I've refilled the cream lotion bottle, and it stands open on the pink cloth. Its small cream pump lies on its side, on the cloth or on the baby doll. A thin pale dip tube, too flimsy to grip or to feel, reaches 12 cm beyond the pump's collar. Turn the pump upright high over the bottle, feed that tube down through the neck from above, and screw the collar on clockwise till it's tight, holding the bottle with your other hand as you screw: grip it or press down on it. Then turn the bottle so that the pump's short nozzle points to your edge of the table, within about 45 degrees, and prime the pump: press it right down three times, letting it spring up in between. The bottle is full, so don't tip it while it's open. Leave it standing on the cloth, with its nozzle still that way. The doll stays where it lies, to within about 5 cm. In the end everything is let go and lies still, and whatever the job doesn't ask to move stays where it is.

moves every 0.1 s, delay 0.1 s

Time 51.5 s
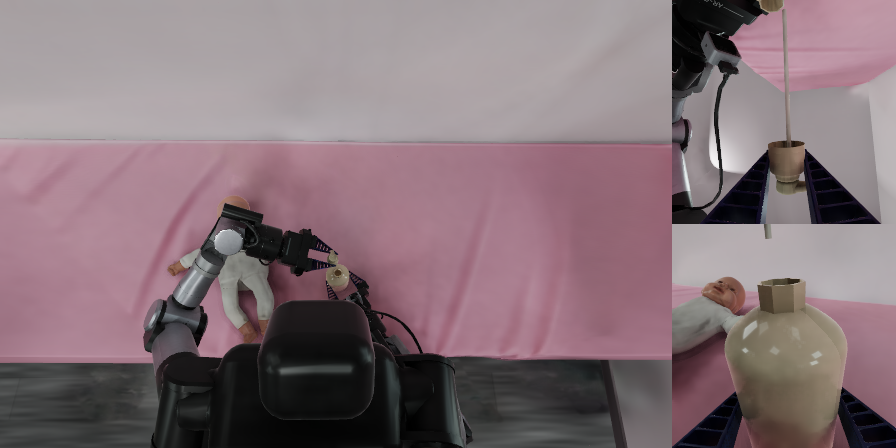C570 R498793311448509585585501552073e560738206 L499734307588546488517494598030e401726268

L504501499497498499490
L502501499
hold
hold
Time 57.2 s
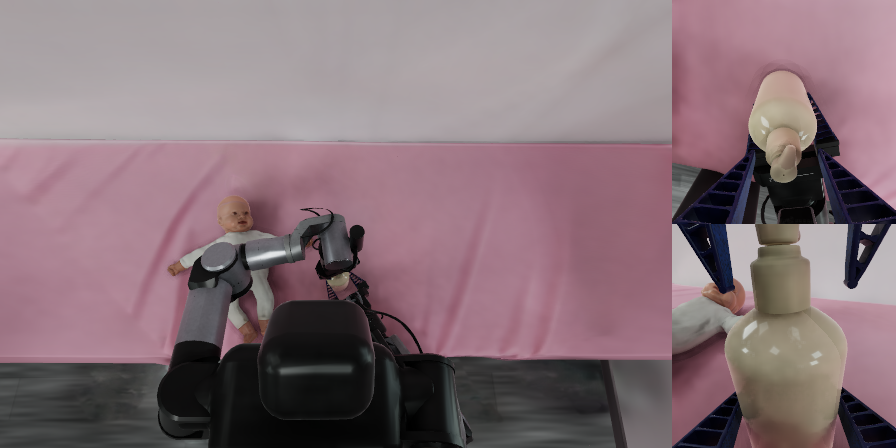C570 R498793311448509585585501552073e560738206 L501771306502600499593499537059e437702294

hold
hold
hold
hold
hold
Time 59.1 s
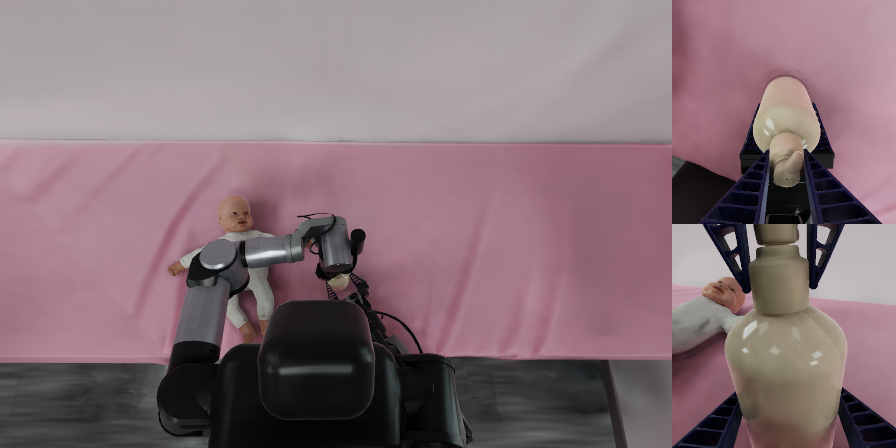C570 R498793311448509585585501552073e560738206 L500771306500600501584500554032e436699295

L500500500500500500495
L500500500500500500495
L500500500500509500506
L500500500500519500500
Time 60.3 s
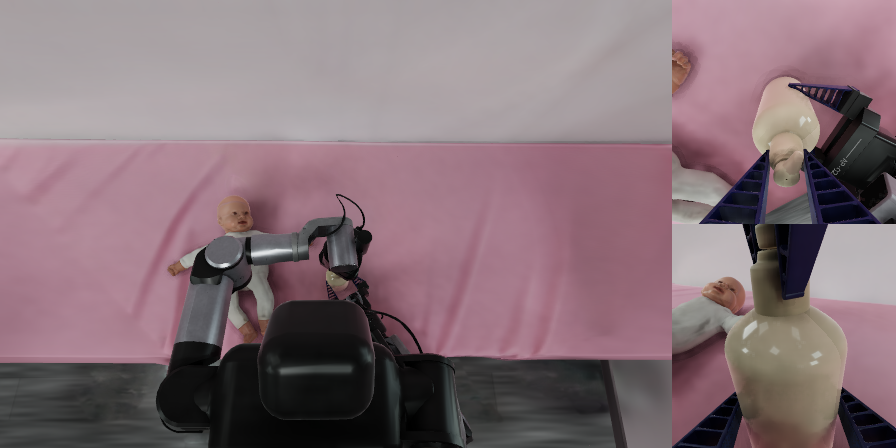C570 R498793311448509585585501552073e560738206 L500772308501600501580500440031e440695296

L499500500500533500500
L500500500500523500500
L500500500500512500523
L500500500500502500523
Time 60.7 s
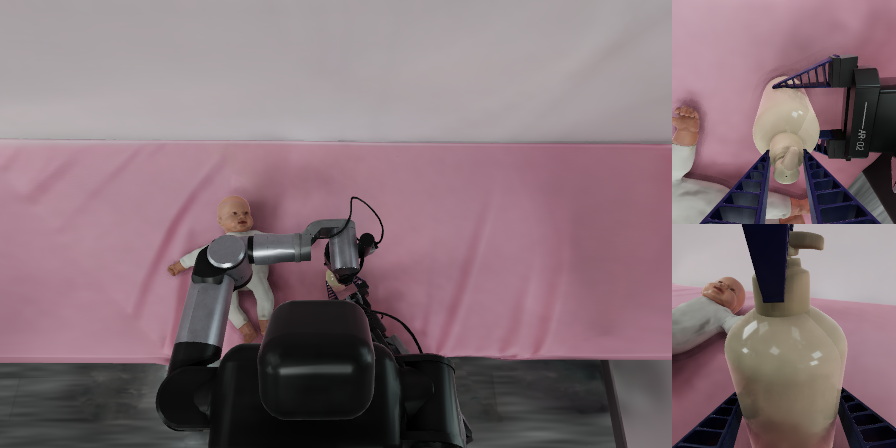C570 R498793311448509585585501552073e560738206 L500772308501600500546500411035e441693297

L500500500500500500513
hold
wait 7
L500501500500496500496
L499502500500491500500
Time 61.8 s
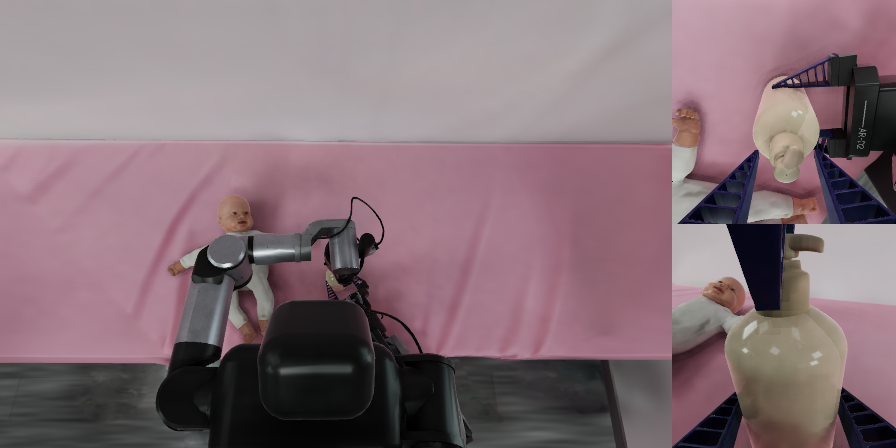C570 R498793311448509585585501552073e560738206 L500772308501600500547500412052e441693297

L499503501500490500492
L499503501500490500494
L500502501500494500460
L500501500500498500460
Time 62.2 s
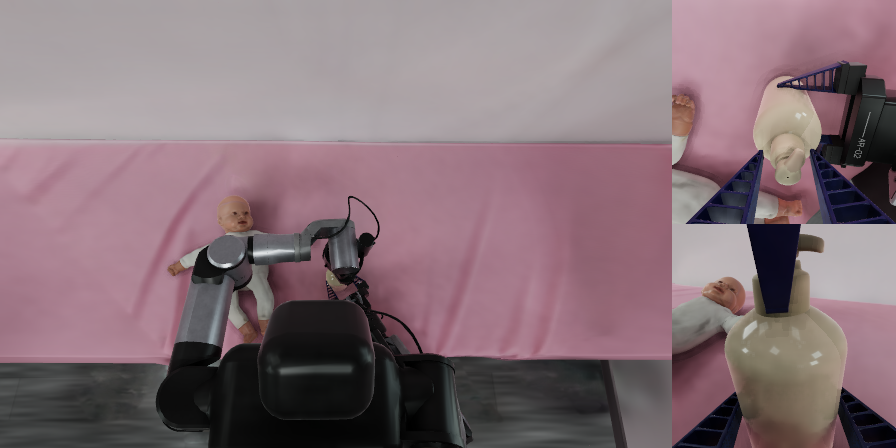C570 R498793311448509585585501552073e560738206 L499773308500600501557500418044e441694296

L500501501500499500469
L499501500500500500469
L499501501500500500469
L500501500500508500490
L500500500500516500490
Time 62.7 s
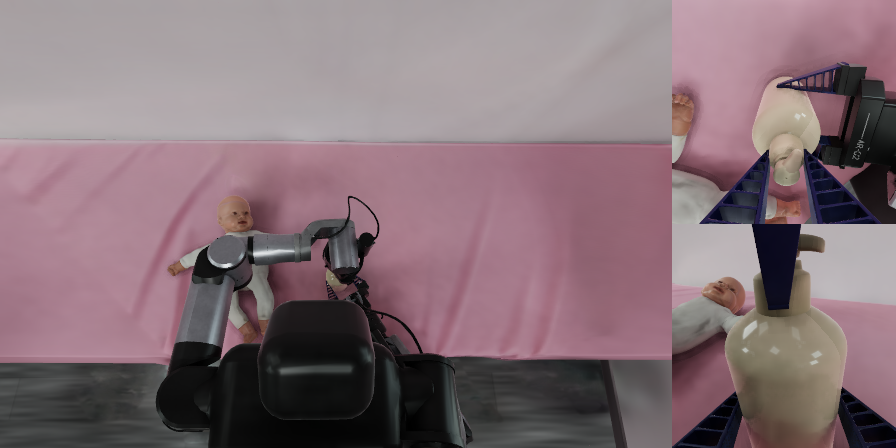C570 R498793311448509585585501552073e560738206 L499773308501600500556500417031e441694296

L499500501500526500490
L500501500500534500490
L500501500500535500490
L500501500500535500490
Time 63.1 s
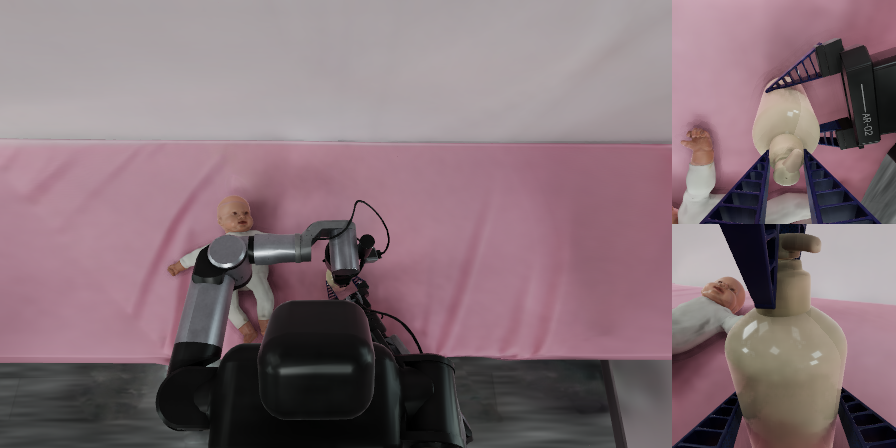C570 R498793311448509585585501552073e560738206 L500773309501600500517500401031e441693297

L499501500501536500490
L499501500501536500490
L499501500500536500490
L499501500500536500490
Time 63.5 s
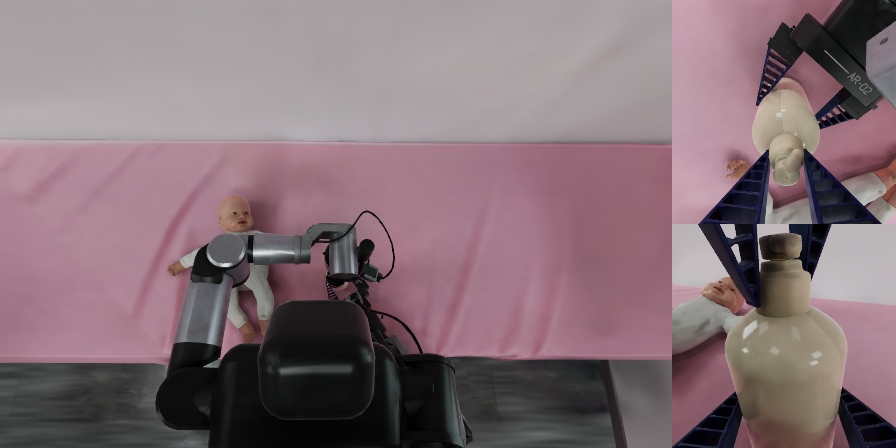C570 R498793311448509585585501552073e560738206 L500773309501600500469500405031e440691297

L499500500500528500490
L499500500500520501490
L499500500501511501490
hold
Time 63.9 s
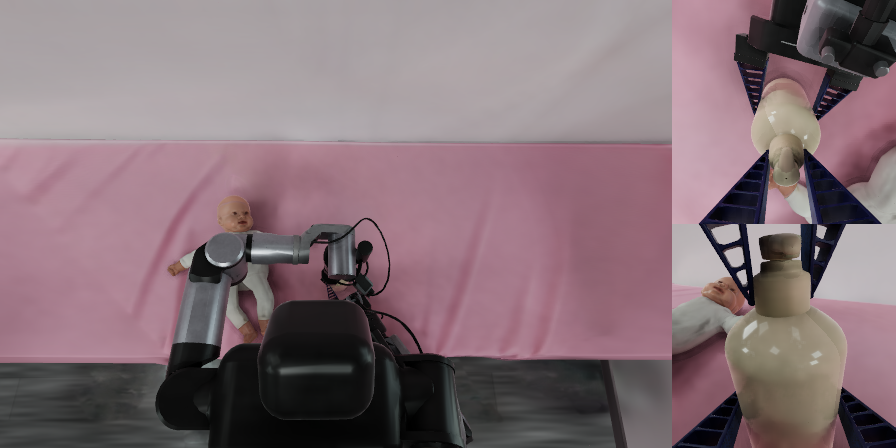C570 R498793311448509585585501552073e560738206 L501773309501600499431500427031e440690297

hold
hold
hold
R500500500500500500525
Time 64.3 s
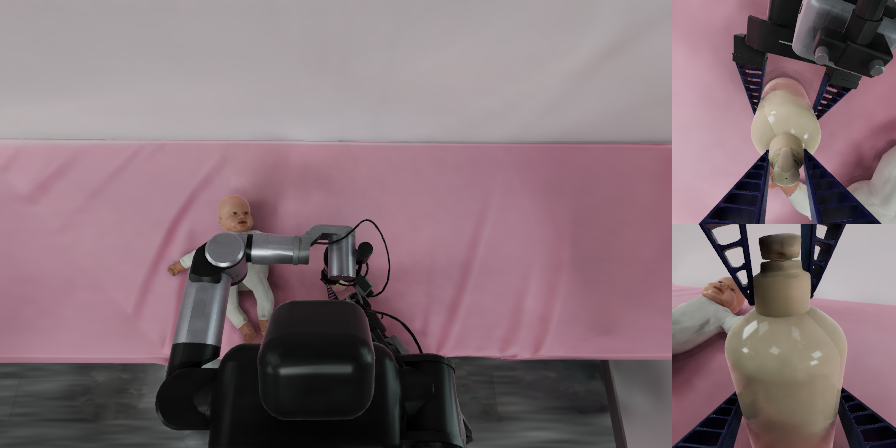C570 R498793311448509585585501552073e560738206 L501773309500600500430500428031e440690297

R500500500500500500525
R500500500500500500520
hold
hold
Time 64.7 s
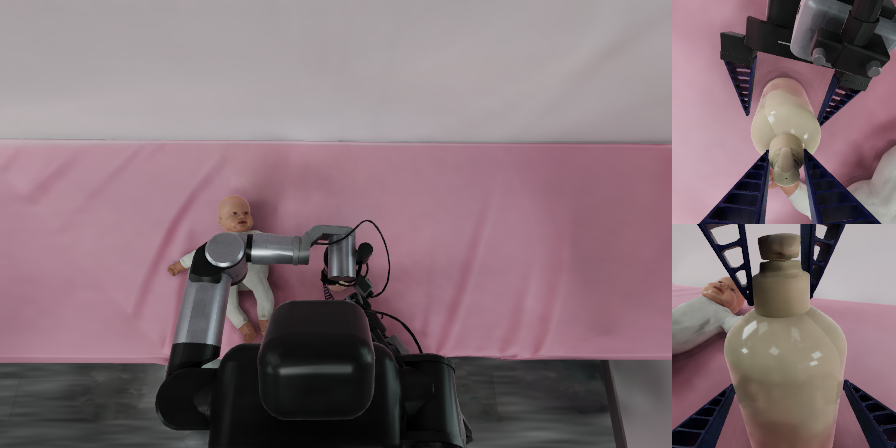C570 R498793311448509585585501552097e560738206 L501773309500600500430500428031e440690297

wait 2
R502500496 L500498500500508500490
R505499492 L500497500500516500490
R511498482 L501499500500519499490
R515497475 L502501501500519499490
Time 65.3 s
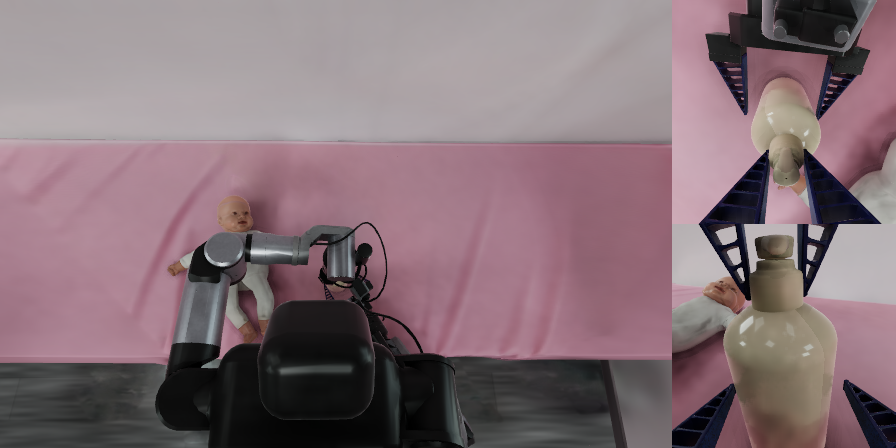C570 R500793308448509585585501552097e561737204 L501773308500600500419500441031e439689298

R517495472500500500506 L502501501500510500490
R517492473500500500506
R516485476 L502500500500500499514
R514480479 L501500500500500499514e501492501
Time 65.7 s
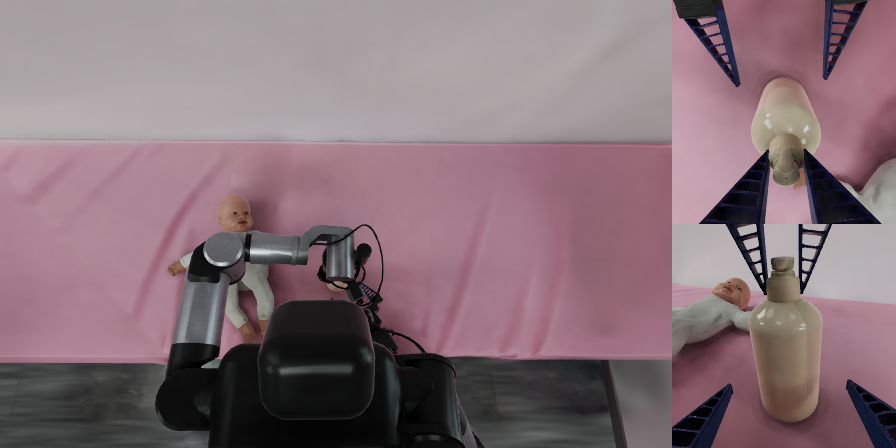C570 R506790297447509585585501553102e566731197 L501773309500600500412500452032e439689298

R510482486 L501490500500500499511e501486502
R506488492 L500479502
R503494497 L502476500500500500492
R502498499 L502476499500500500492
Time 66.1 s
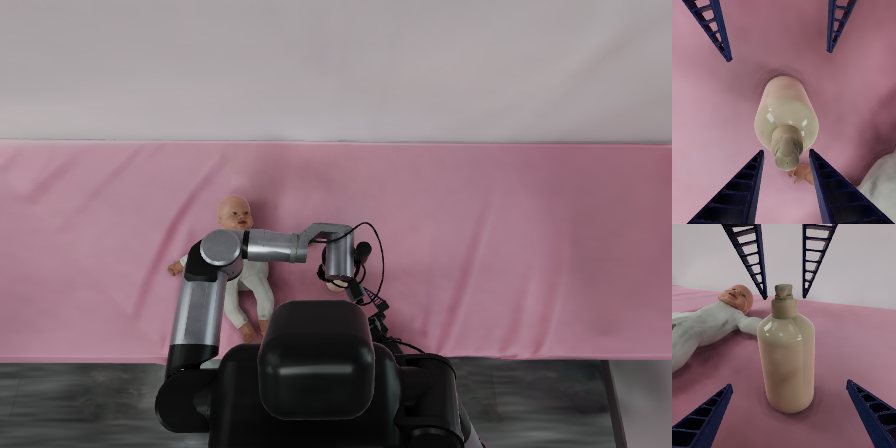C570 R510784292447509585585501553102e570725191 L501768309500600499412500452042e439685298

L501486500500500499460
L501496500500500499463
L501500499500499500479
hold
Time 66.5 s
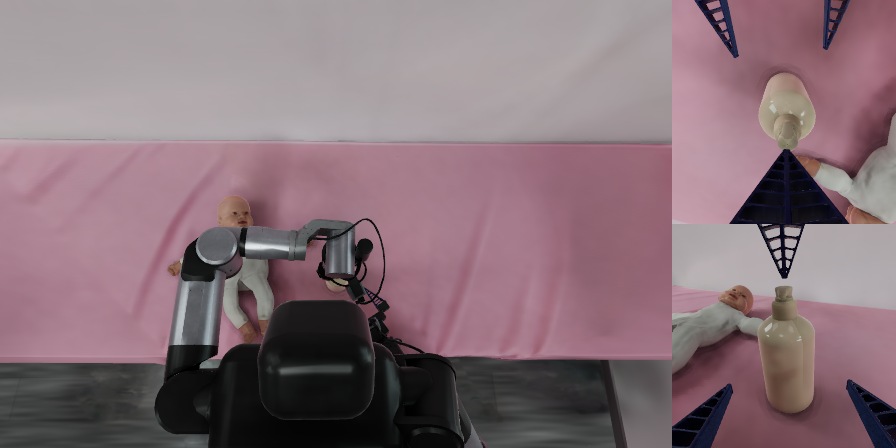C570 R510783292447509585585501553102e570725190 L501763309500600500412500452001e438682299

hold
hold
hold
L500505500
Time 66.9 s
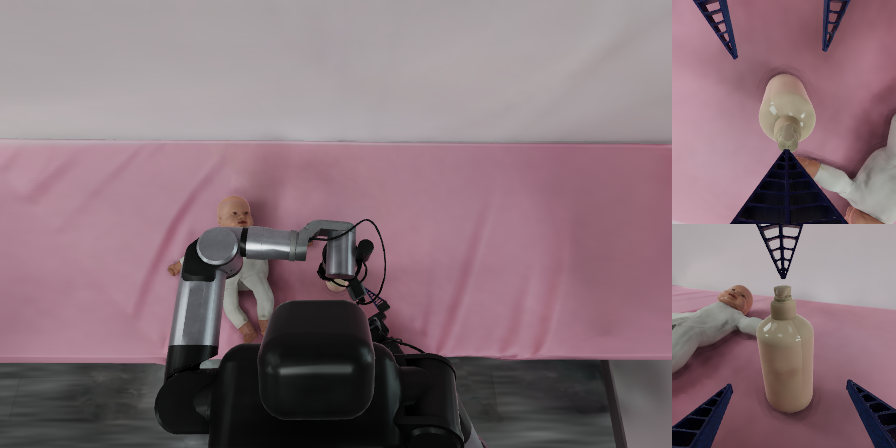C570 R510783292448509585585501553102e570725190 L501763308500600500412500452000e439682299

L500509500
L500510500
L500510499
L499510498
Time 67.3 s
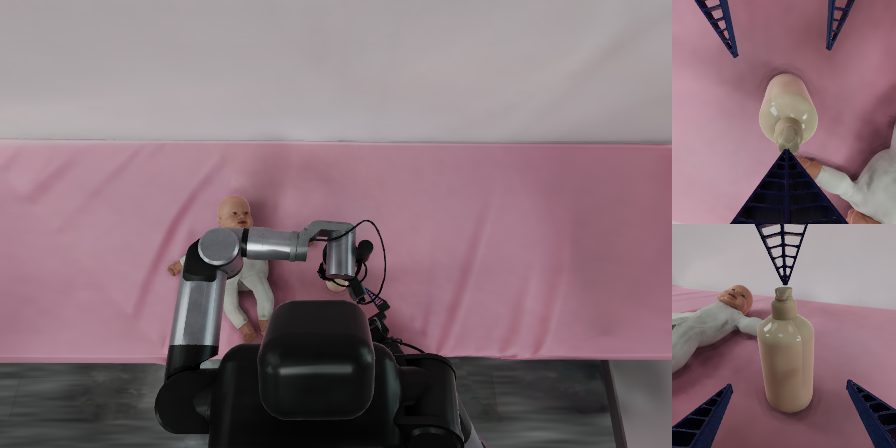C570 R510783292448509585585501553102e570725190 L502765309501600500413501451000e439682298

L499508498
L499505498
L499505498
L499505498
L499505498
L499505498
L499505498
L499505498
L499505498
L499505498
L499505498
L498505498
L498505498
L498505498
L498500498
L498494498
L499492498
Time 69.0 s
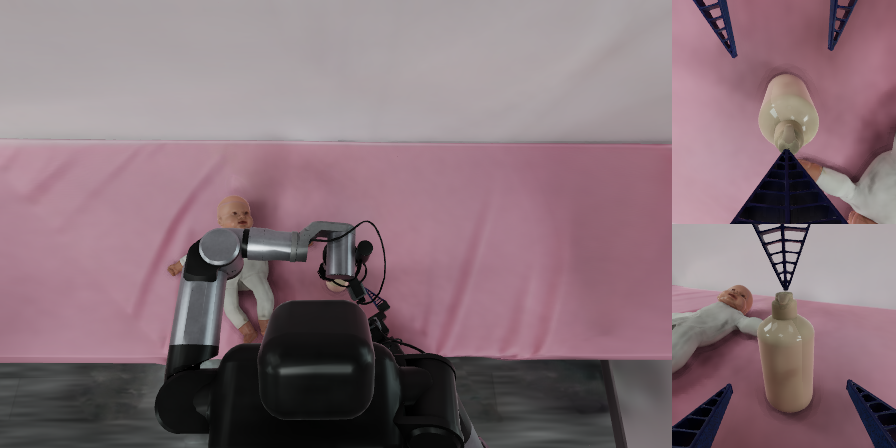C570 R510783292448509585585501553102e570725190 L502766309501600500413500451000e439683298

L500492499
L500496499
L501498500
L500505499
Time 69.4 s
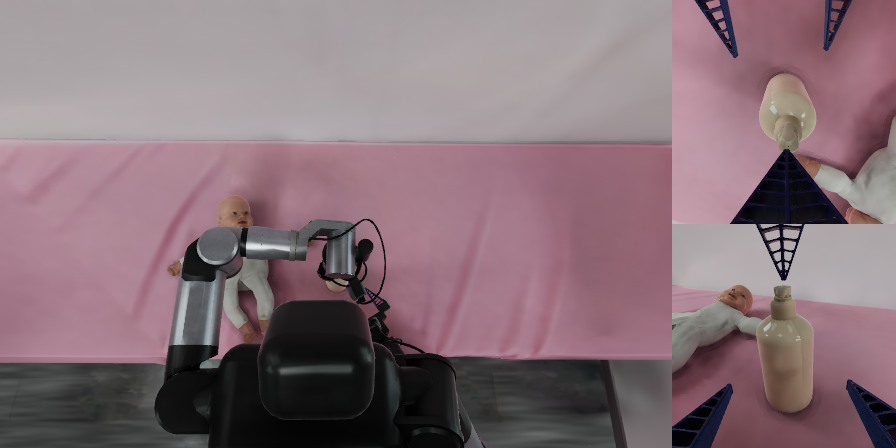C570 R510783292448509585585501553102e570725190 L501764309500600500413500451000e439682299

L500510499
L500511498
L499510498
L499507498
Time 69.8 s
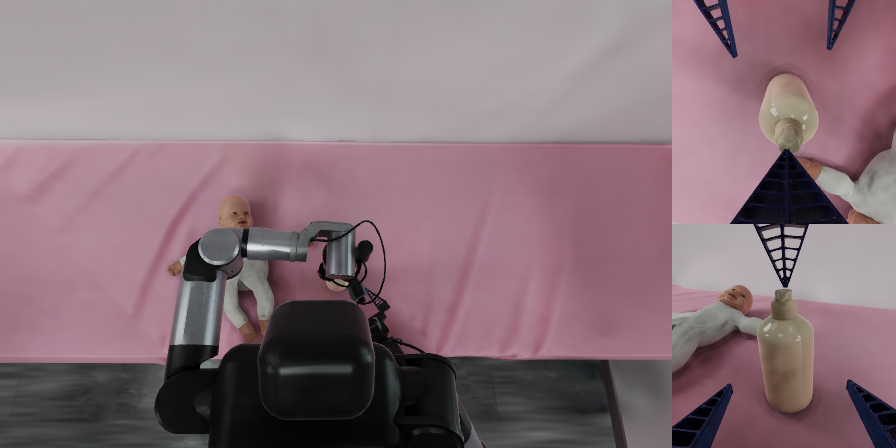C570 R510783292448509585585501553102e570725190 L502766309501600500413501451000e439683298

L499504498
L499503498
L499503498
L499499498
L499494498
L500492499
L500493499
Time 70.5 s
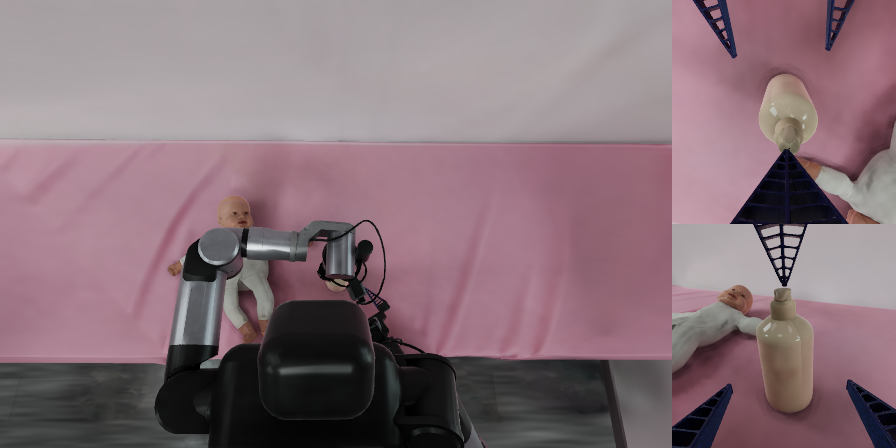C570 R510783292448509585585501553102e570725190 L501765309500600500413500451000e439682298

L500496499e500492500
L500498499e500493500
L499505500
L500510499
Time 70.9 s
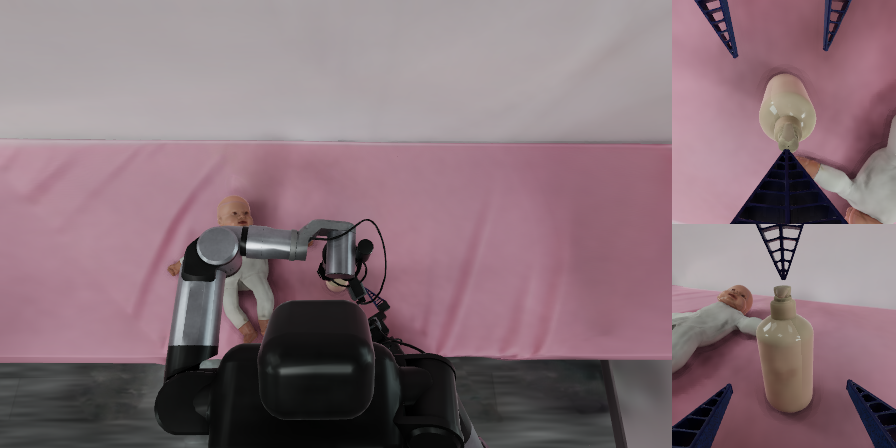C570 R510783292448509585585501553102e570725190 L501764309500600500413500451000e439680299

L500511499
L500510499
L499507498
L499504498
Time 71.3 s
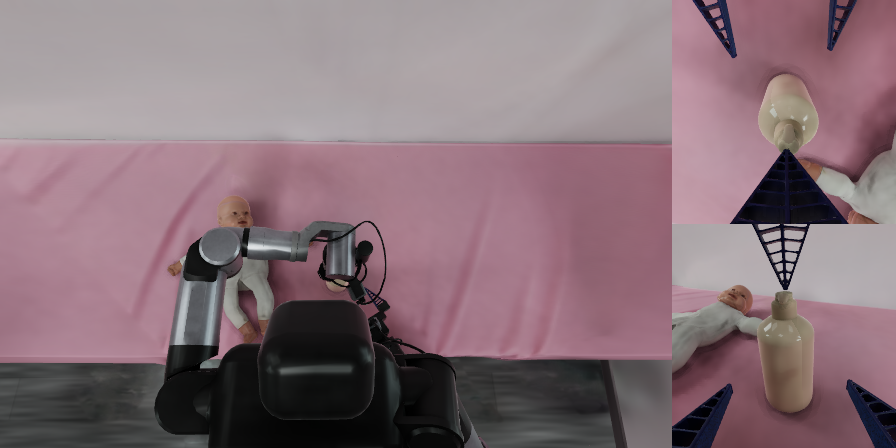C570 R510783292448509585585501553102e570725190 L502766309500600500413501451000e439682298

L499503498
L499503498
L499498498499501500514
L499493498499501500506
L498483497500500500508
L496475495500500500506
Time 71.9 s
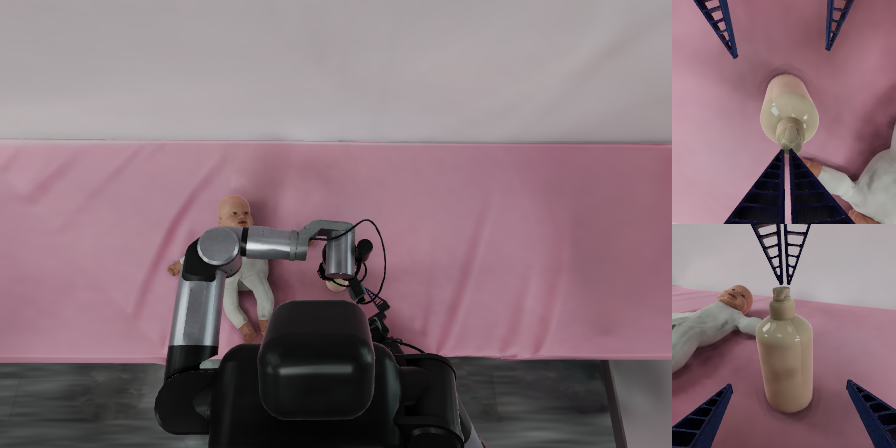C570 R510783292448509585585501553102e570725190 L502765309501600500412501452007e439681299

L491473489500500500529
L484477482500500500524
L479482475500501500538
L478484473500502500528
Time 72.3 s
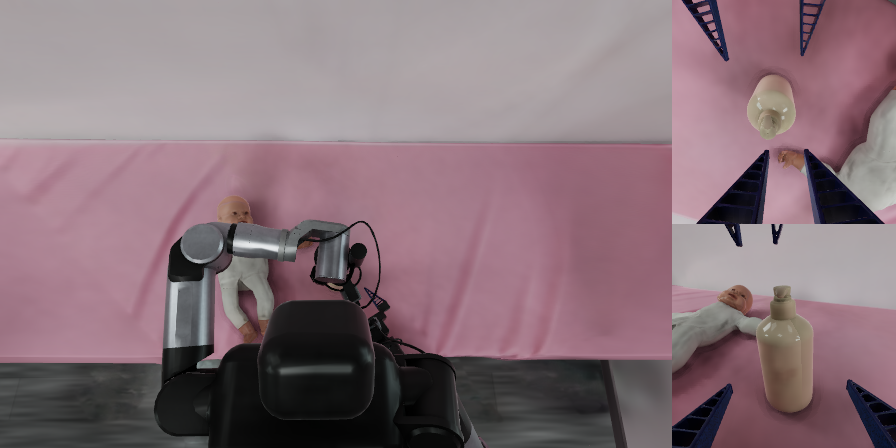C570 R510783292448509585585501553102e570725190 L496754303500600499413500450040e433675299

L483488479500502500525
L489492487500501500512
L495496494500501500505
L499499498
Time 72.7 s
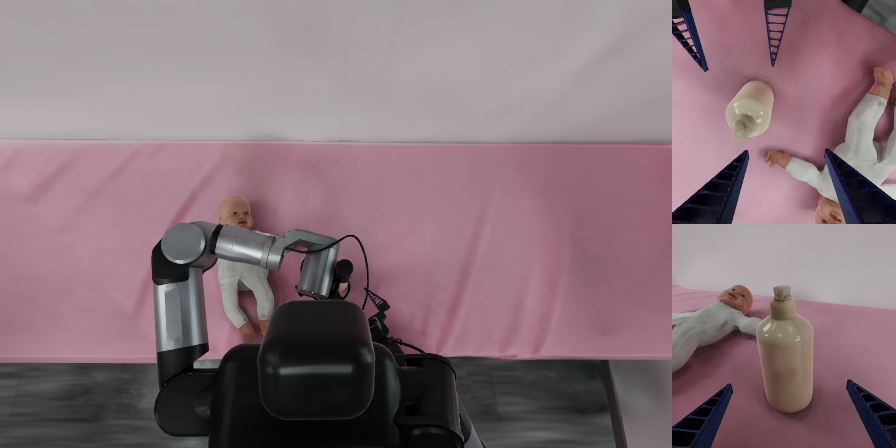C570 R510783292448509585585501553102e570725190 L490750296500600499413500451071e427672299

hold
hold
hold
hold
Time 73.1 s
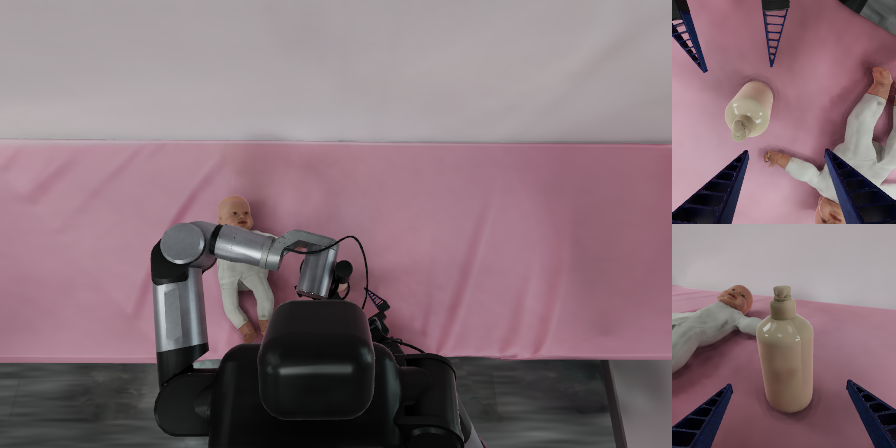C570 R510783292448509585585501553102e570725190 L490750295500600499412500452071e427672299

hold
hold
hold
hold
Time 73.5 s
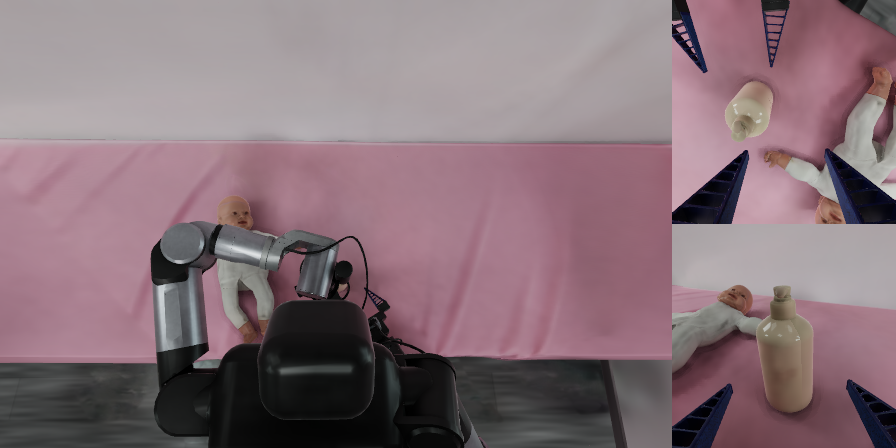C570 R510783292448509585585501553102e570725190 L490750295500600499412500452071e427672299

hold
hold
hold
hold
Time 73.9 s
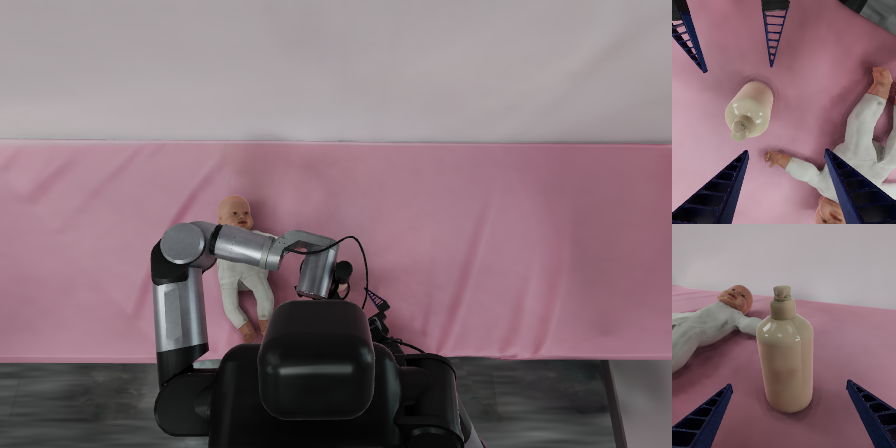C570 R510783292448509585585501553102e570725190 L490750295500600499412500452071e427672299

done
